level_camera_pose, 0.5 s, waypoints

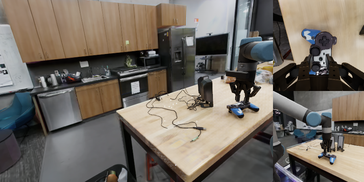R 526 303 650, 0 100 0, -38 0 93, 30. Camera 383, -3 30 95, 99 10 0
R632576413500600500462500593030

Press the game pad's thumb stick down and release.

R629574410500600500462500593030
